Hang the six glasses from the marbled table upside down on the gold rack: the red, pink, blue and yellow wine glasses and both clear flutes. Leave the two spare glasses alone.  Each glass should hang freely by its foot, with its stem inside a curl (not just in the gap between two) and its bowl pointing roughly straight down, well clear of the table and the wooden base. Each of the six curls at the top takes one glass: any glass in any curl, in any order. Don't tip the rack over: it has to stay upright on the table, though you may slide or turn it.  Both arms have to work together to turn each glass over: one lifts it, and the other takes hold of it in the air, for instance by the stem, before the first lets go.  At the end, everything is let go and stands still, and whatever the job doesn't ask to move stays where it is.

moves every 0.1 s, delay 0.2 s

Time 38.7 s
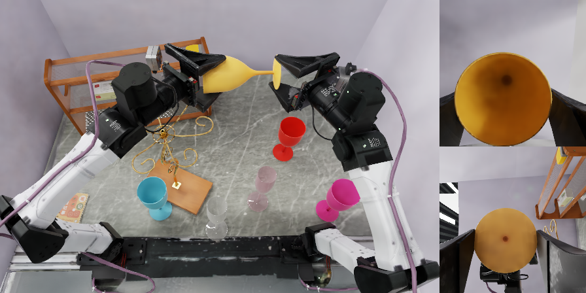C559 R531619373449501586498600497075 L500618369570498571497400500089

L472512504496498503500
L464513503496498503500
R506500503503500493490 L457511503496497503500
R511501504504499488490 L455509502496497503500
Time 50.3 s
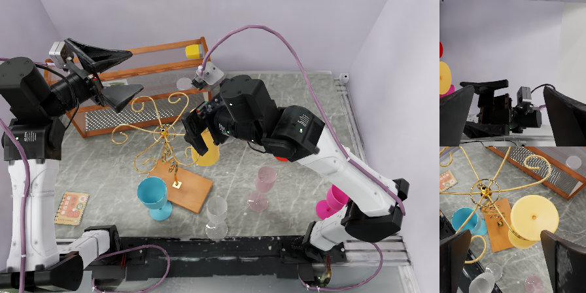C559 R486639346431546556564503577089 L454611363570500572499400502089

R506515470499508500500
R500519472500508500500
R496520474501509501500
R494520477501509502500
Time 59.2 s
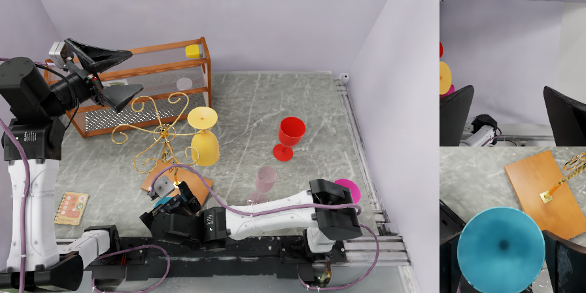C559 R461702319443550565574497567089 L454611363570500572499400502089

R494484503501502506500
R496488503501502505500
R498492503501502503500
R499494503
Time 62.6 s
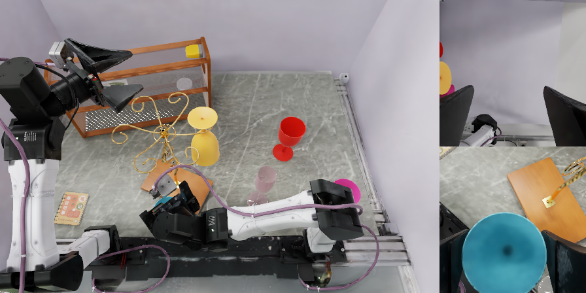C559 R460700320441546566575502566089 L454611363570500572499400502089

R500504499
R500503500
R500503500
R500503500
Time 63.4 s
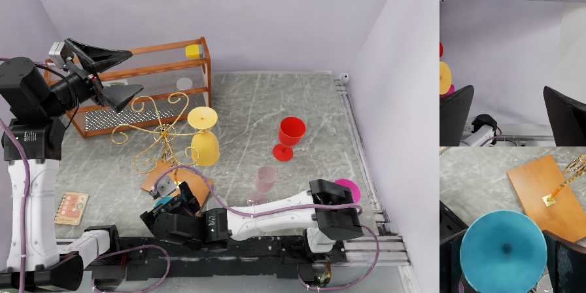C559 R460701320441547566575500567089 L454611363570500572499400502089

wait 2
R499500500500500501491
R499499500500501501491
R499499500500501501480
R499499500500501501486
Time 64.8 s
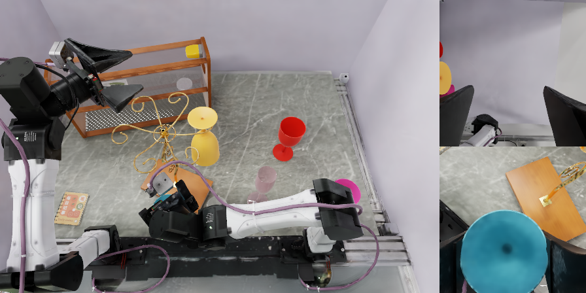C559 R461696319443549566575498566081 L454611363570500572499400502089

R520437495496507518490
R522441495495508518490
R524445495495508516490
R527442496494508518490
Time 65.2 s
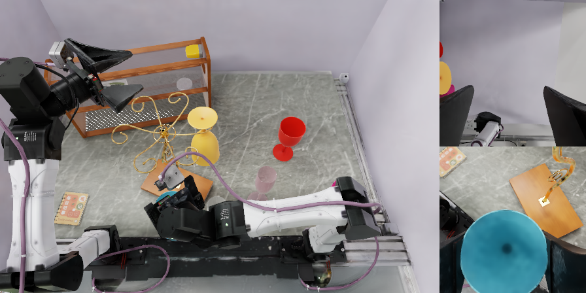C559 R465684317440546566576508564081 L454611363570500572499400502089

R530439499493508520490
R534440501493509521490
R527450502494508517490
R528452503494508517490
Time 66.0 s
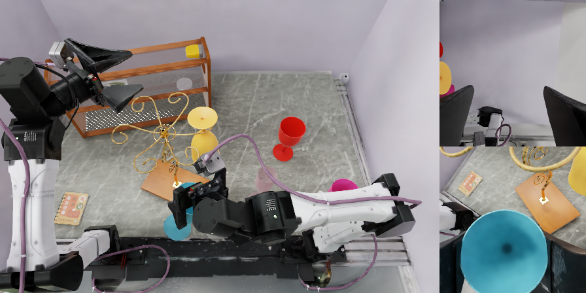C559 R479663315437538567577532555081 L454611363570500572499400502089

R533460511494508516490
R537460512493508516490
R542456514493508519490
R546454517493509520490
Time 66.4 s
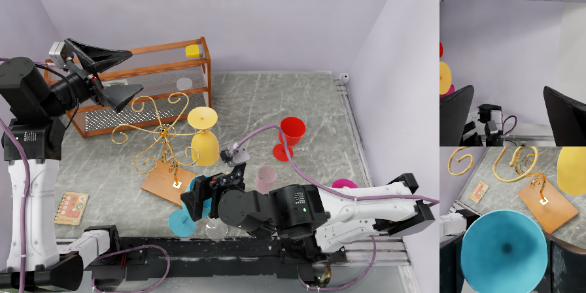C559 R488655316435535568575544549081 L454611363570500572499400502089

R544458518493509519490
R544462519493510518490
R543466520494510517490
R543468520494510516490
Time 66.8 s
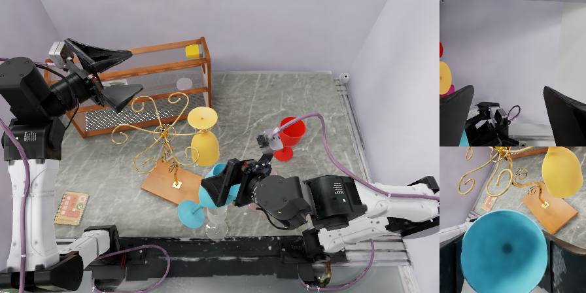C559 R498646320435529570571556543081 L454611363570500572499400502089

R544469520494511517490 L507503504
R543468520494511518490 L514507509
R535473516495509516490 L514508511
R534473518496510517490 L524511515501501501500
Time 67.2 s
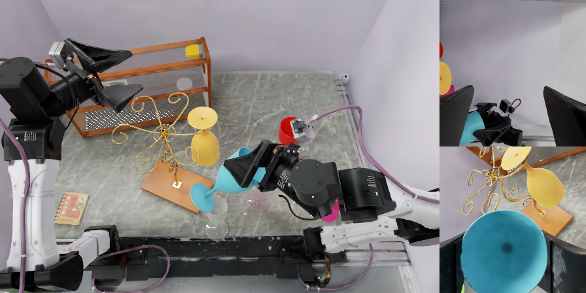C559 R512638327440524577567568531081 L455611363569500572499400502089

R533472519496511519490 L529511518501500502500
R525476514497508516490 L524508515
R523475515498509518490 L528507514502499502500
R521473516498510520490 L530505514503498501500
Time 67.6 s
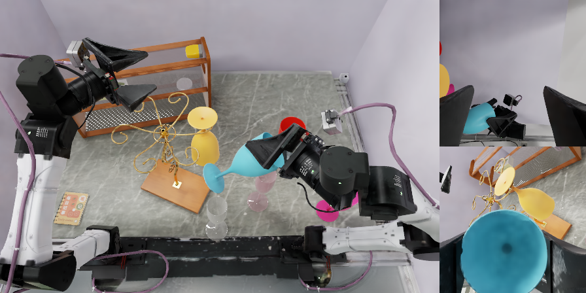C559 R522634333448520583562575521081 L463613365572502569499400503089

R515475514499508518490 L527503511504499501500
R519474518499511520490 L533504511503500501500
R518473518500511522490 L533503513504498500500
R513475514501508520490 L527502511504498500500
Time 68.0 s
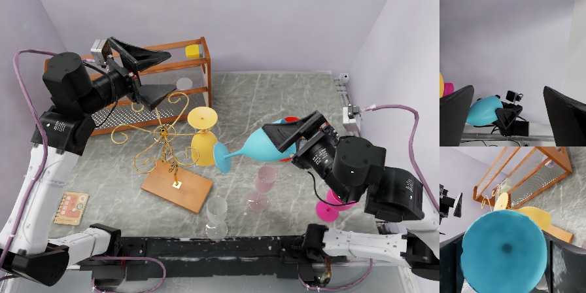C559 R529631340458516589557582512081 L472615367574502567501400503089

R516475517502510521490 L533501508504499500500
R515476518502510522490 L533500510504498499500
R512479515502508519490 L528498508504498499500
R516477518503510521490 L534499506504499499500
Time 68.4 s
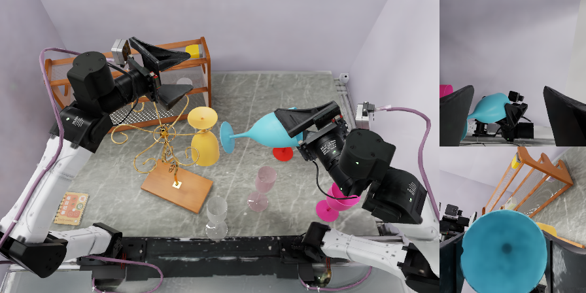C559 R535628346468512594547588504081 L482617369574503567501400503089

R515477519504509522490 L533496507504498498500
R512479516504507519490 L527492504505498498500
R515478520505509521490 L529491502505499497500
R512478519506507521490 L525487502505498496500
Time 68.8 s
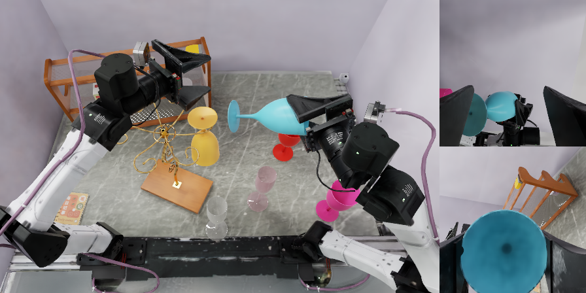C559 R542626353482509598535594498081 L493621371575505566503400504089

R510480518505506520490 L522483500506499496500
R511480518505506518490 L520483498506499496500
R506479514506503517490 L513484499505499496500
R506479512507503516490 L511484498505499496500
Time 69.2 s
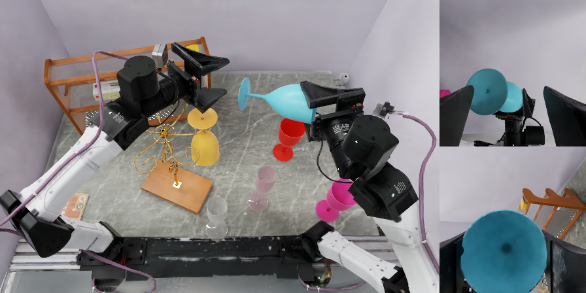C559 R547624359493507599522597495081 L502622371576505565503400504089

R506480510507502515490 L509484498504500496500
R504480508507501513490 L508485498504500496500
R503481504506500511490 L506486498504500496500
R497482501506498510490 L504486497504500497500
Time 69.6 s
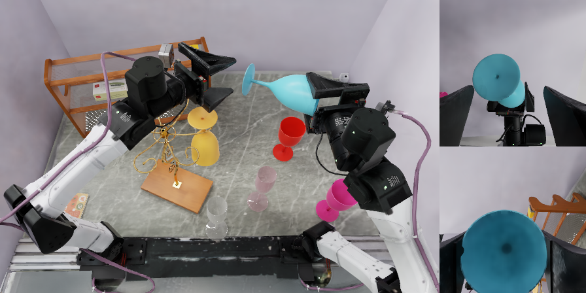C559 R550623364498506600512599494081 L505622371575504566502400503089

R492483499506496509490 L503486497504500497500
R490482499506495509490 L503487497503500497500
R489483499506495509490 L503487497503500497500
R490484498506495508490 L503488497503501497500
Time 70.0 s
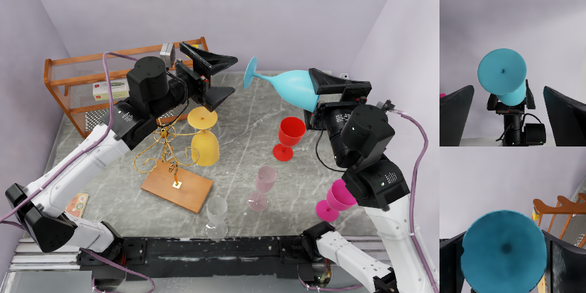C559 R550622365499505600507600495081 L506622372575503566502400502089

R492484497506496507490 L502489497503501497500
R495484496505496506490 L500492498502500498500
R496484496505497506490 L500496499
R497484496505497505490 L500498499
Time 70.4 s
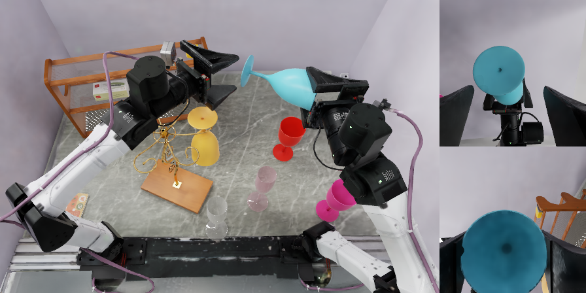C559 R549622366497505600504600495081 L506619371575500566500400500089

R497484496505497505490
R498485496505498505490
R499487496505498504490
R500490497503499502490
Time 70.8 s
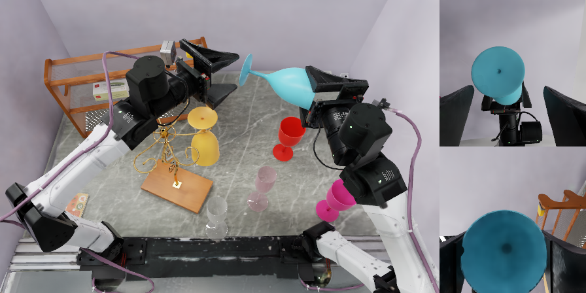C559 R548621366495504600502600496081 L507618371575499566499400499089

R500495499
hold
R501498499
R501498499
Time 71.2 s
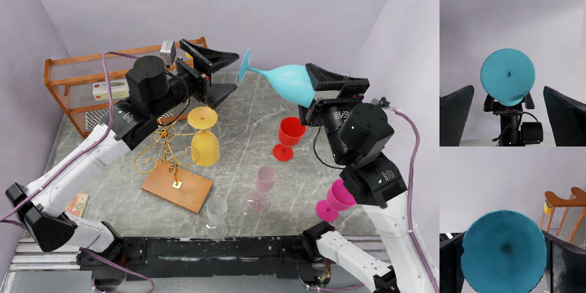C559 R547619366493501600500600499081 L507618371575499566499400499089

R501498499
R502499499
hold
hold
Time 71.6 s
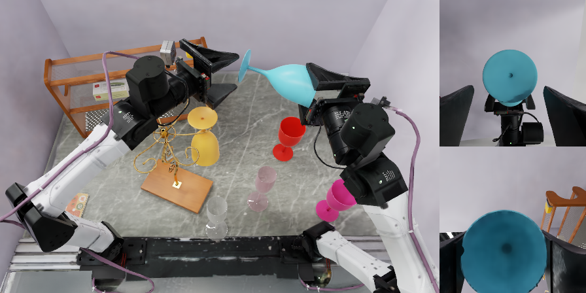C559 R547618366493501600500600499081 L507618371575499566499400499089

R500502501
R500502501
R500502500
hold
R501502500
R501502501
R501503501
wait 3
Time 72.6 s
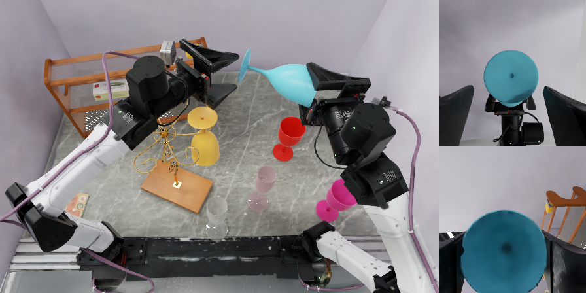C559 R547618365493501600500600499081 L507618371575499566499400499089

hold
R495501499500498499490
R491501497501497497490 L500500501
R491501497501497497490
R490501496501496497490
R491502498500497497490 L499499501
R492502498500497498490
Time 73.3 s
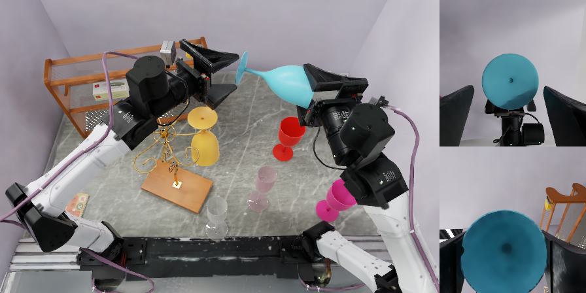C559 R545619365491501600501600499081 L507619371575499566500400500089

R491502498500497498490
R492501497501497498490
R493501497501497498490
R494501498
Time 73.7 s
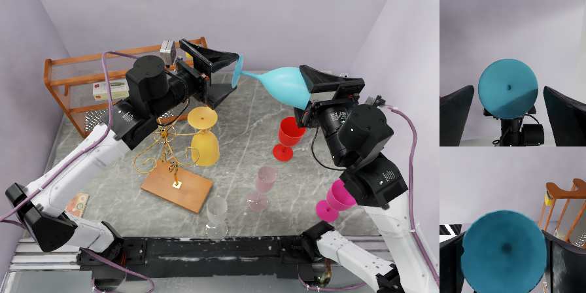C559 R543619364487501599501600499081 L506618371575499566499400499089

R495501499500498499490
R496501500
R498501501500499501490
R499500500
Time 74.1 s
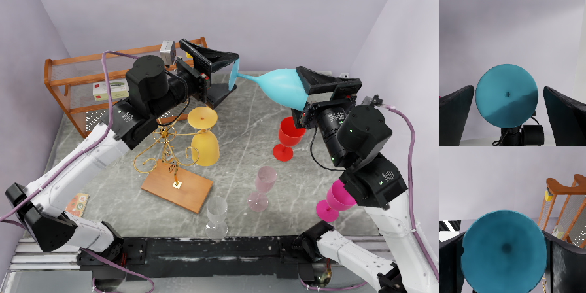C559 R542619363485501599502600500081 L506618371575499566499400499089

hold
R497501500 L501501500500500500492
R498501500 L501501500500500500492
R498501500 L500501500500500500473
R498501500 L500501501500500500479
R498502500 L500500501500500500485
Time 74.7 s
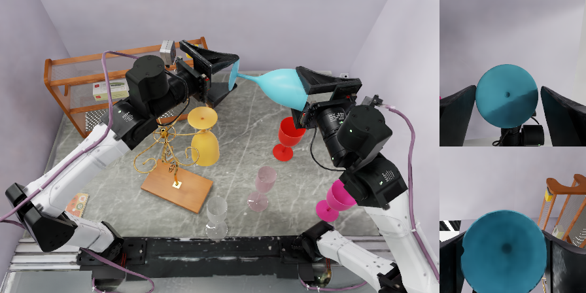C559 R542619363485501599502600500081 L506618371575499566499400499079

R498502500 L501500500500500500487
R498502500 L501500500500500500487
R498502501 L500500500500500500487
R498502501
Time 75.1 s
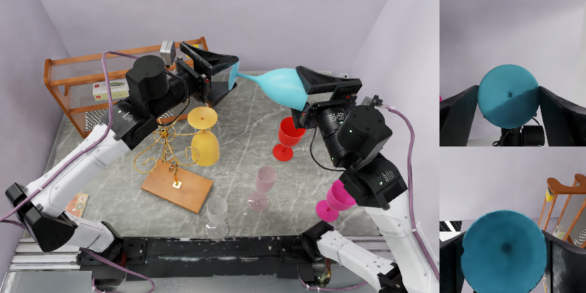C559 R541618363485500599501600500081 L506618371575499566500400500075

R498501501
hold
hold
hold
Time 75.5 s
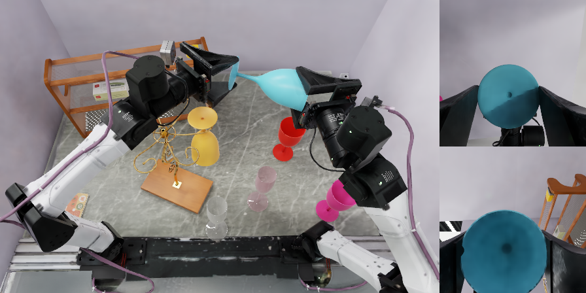C559 R541619363485500599501600500081 L506618371575500566500400500075

R500499499500499500514
R500499499500499500510
R500500499500499500509
hold
R515503496 L499498499
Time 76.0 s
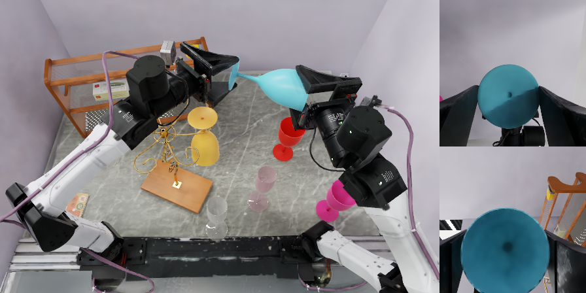C559 R541618363484500599501600500089 L507619371575500566500400500075

R527506492498502498500 L499498499
R534508488498501497500 L499498499
R534509482498499496500 L500498499
R515513481498493492500 L496502504502501503490
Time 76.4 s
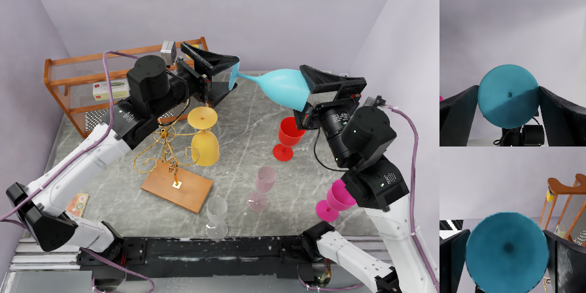C559 R545618363486499599500600501089 L507619371575500566500400500075

R499517483498488488500 L492505509504501506490
R479520483500482483492 L488508514506502510490
R472524485501481479492 L486511518508503514490
R471523484503482477494 L486513519510505517490
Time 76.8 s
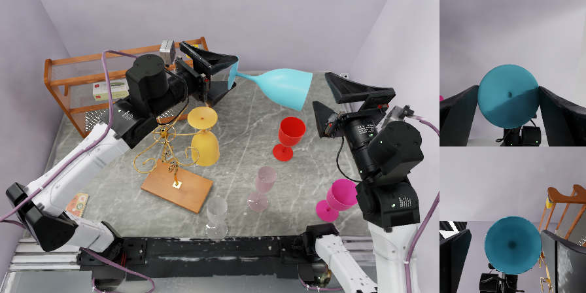C559 R553617356485496599504600505089 L505619373575500567501400499075

R473519482506483476500 L487516518511506519490
R473520482506483475500 L488517518512507520490
R475524483506484475500 L489518516513508520490
R477525484506484475500 L490517516513509520490
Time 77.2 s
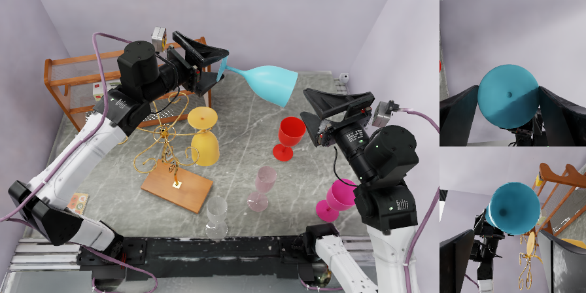C559 R545623352467498594521597509082 L500621380575505567513401492075

R478527484506485475500 L489517515514509520490
R480526484507486476500 L489516515514510520490
R480526483507485476500 L489517514514510520490
R483526483508486476500 L490516513514510520490
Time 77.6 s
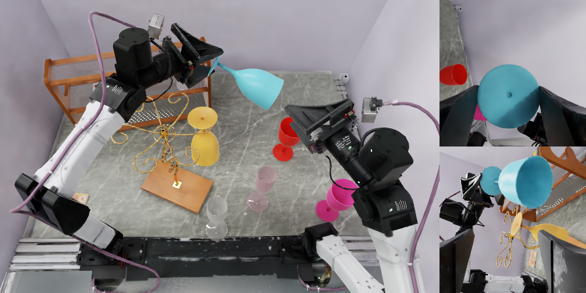C559 R536628347449501586539589522082 L495625388577510563530407478075

R485525484509487476500 L491517513514510519490
R485526482509486477500 L491518512514510519490
R485527482509486477500 L490518512514509519490
R488528482509486477500 L489517512514509519490
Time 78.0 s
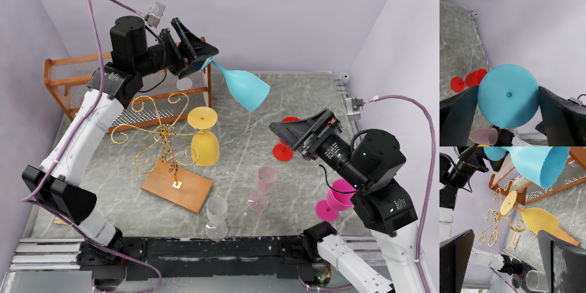C559 R530633342437505578549580535082 L492627393578514560541415467075

R488529481509486477500 L489516512514509519490
R490531481510486476500 L488516511514510518490
R491532481510486476500 L487518511514510518490
R493533483510487476500 L485520509513511518490
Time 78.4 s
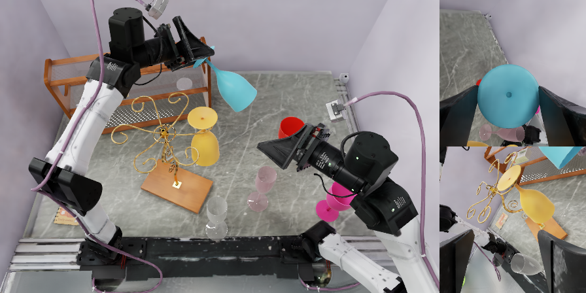C559 R524638335426510566554567551082 L489630398579519558551428454075

R495533485510488477500 L485519508513511519490
R495535486510487476500 L484518505513511519490
R495536487510487476500 L483518503513512519490
R495536488510487476500 L482520499512512518490
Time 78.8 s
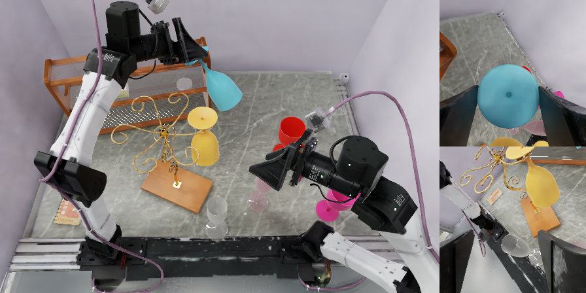C559 R520644327417518553554552567082 L485633402580524556558443442075

R496536487510487476500 L480519498511513518490
R497536487511487477500 L479519495511513518490
R497535488512486477500 L479517492511514518490
R497535489512486478500 L479518487510514518490
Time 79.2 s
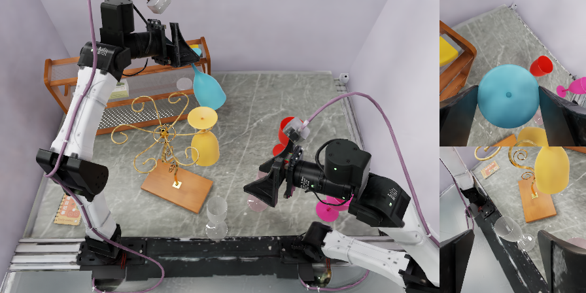C559 R517652321413530540548536580082 L479636404580530553561460431075

R497536489512486478500 L478517483509515518490
R496538489512486478500 L478516478508516518490
R495539489513486478500 L478516474507516518490
R493538494512488480500 L481516473505515515490
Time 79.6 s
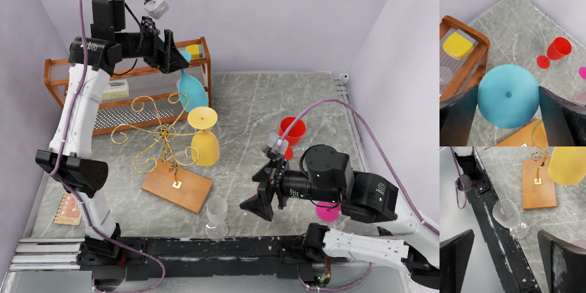C559 R513661314413543525536519591082 L471638402579537549558481421075

R492536498510491484500 L486515473503513513490
R492531503509495487500 L489512476502512510490
R494524504508497491500 L492506478502510507490
R492515505507498495500 L494502480502509505490
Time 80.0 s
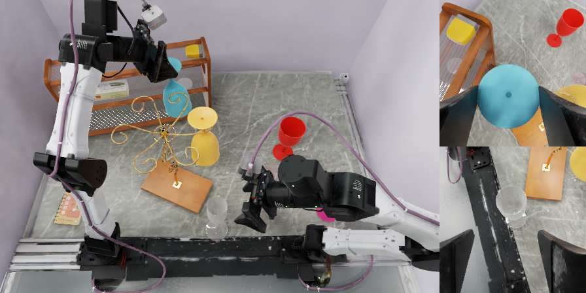C559 R510671310418554518526508596082 L466641398577545545553492416075

R493509507506500499500 L495502483501507503490
R493507508505501499500 L496500483500507502490
R493508508504501499500 L497498484501506501490
R493507507503501499500 L497497484501506501490
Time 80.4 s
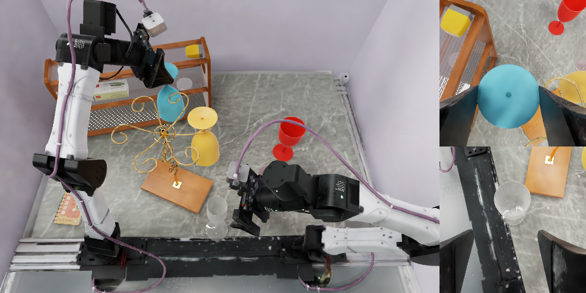C559 R507677310421559517523504597082 L464643395576549542549497413075

R493508507503501500500 L498498485500506500490
R494508507503501500500 L498498484500505500490
R496505507503501500500 L499496485500505500490
R497502506503501499500 L500496486500505499490
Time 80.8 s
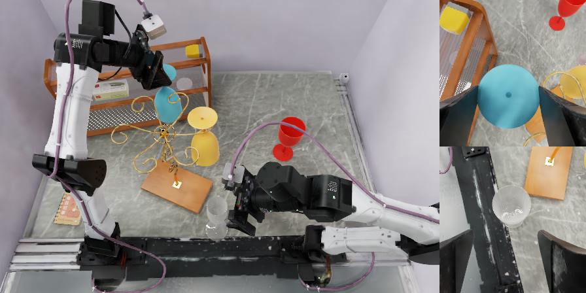C559 R505679311421559517523503597082 L463643394576551541548499412075

R499501506503502499500 L500495486500504499490
R500501505503502499500 L501496487500504499490
R501500505503502500500 L501496488499504499490
R501499505503501500500 L501496488499503498490
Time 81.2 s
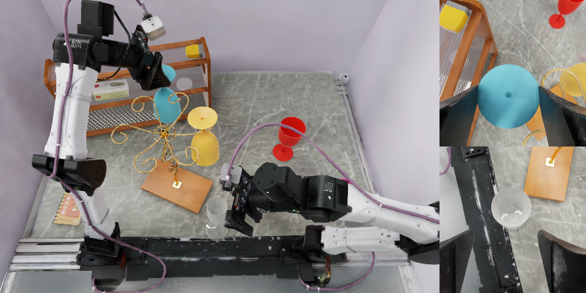C559 R504680311421559517523503597082 L463643394576551540547500412075

R501500504 L500496491500503498490
R501500503 L500498495
R501500503 L500501498
R501500502 L501505501
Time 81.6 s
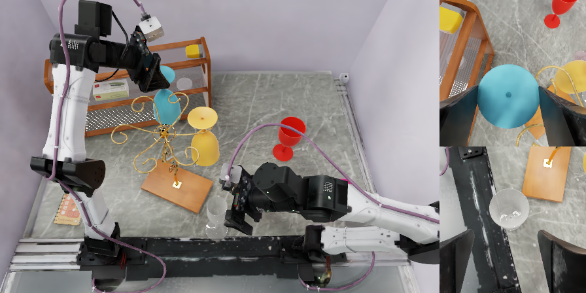C559 R504680312421559518523502597082 L463641391578550538544500410075

L501507503
L501505503
L501504503
L500502503
